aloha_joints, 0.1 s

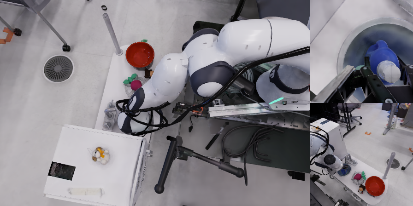R joints 10 90 17 -75 73 187 71, 563 191 12, 25 23 -94, 67 -74 0, 42. Camera 396 396 1221, 6 -26 -96, -98 -21 0
[0.166, 1.574, 0.301, -1.314, 1.273, 3.261, 1.243, 0.47]

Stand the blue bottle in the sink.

[0.180, 1.566, 0.285, -1.323, 1.276, 3.256, 1.259, 0.69]
